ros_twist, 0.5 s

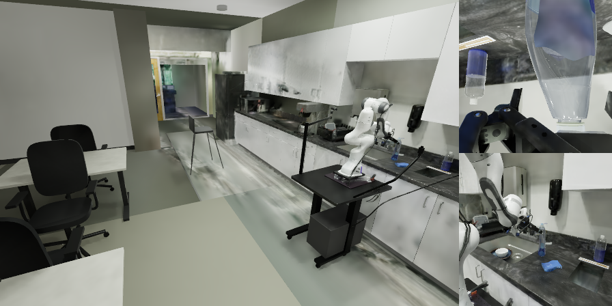R 556 -46 192, 71 -45 -54, 54 84 2, 88. Camera -1986 -1243 895, 42 84 -35, 90 -45 0

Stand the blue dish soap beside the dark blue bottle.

twist: {linear: {x: 0.003, y: -0.001, z: -0.001}, angular: {x: -0.01, y: 0.00, z: -0.01}}
gripper: {position: 0.049}
